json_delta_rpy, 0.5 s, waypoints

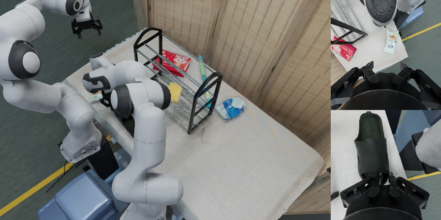R 215 290 43, -11 -32 -94, -96 29 1, 18. L 309 536 344, 0 0 -100, -88 48 0, 85. Camera -145 -490 1299, 37 38 -85, 72 -70 0

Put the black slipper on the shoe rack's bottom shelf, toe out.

{"right": {"position": {"x": 26.2, "y": -31.7, "z": 84.7}, "rotation": {"roll": -0.6, "pitch": -0.1, "yaw": 15.7}, "grip": 0.00}, "left": {"position": {"x": 0.1, "y": 0.0, "z": 0.0}}}
